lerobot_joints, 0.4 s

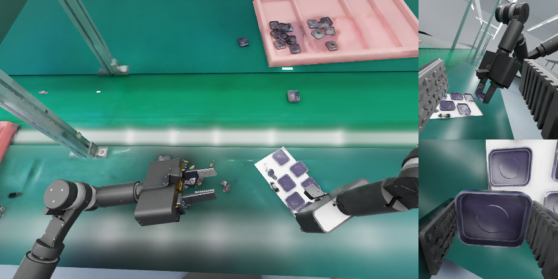R joints -59 75 55 -101 37 111 15, 434 -187 77, 1 12 -99, 49 -87 -10, 47. L joints -95 -91 110 -93 -99 64 62, 474 57 197, 9 -98 19, -91 0 41, 52. Camera 367 45 636, 43 3 -90, 2 -100 -2
{"right_j1.pos": -58.9, "right_j2.pos": 74.8, "right_j3.pos": 54.8, "right_j4.pos": -100.9, "right_j5.pos": 37.5, "right_j6.pos": 111.1, "right_j7.pos": 14.5, "right_grip.pos": 59, "left_j1.pos": -95.3, "left_j2.pos": -90.6, "left_j3.pos": 110.2, "left_j4.pos": -92.8, "left_j5.pos": -99.5, "left_j6.pos": 63.5, "left_j7.pos": 61.5, "left_grip.pos": 66}

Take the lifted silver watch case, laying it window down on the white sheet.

{"right_j1.pos": -58.2, "right_j2.pos": 74.5, "right_j3.pos": 49.1, "right_j4.pos": -97.3, "right_j5.pos": 33.6, "right_j6.pos": 110.3, "right_j7.pos": 11.0, "right_grip.pos": 40, "left_j1.pos": -95.3, "left_j2.pos": -90.6, "left_j3.pos": 110.2, "left_j4.pos": -92.8, "left_j5.pos": -99.5, "left_j6.pos": 63.5, "left_j7.pos": 61.5, "left_grip.pos": 64}
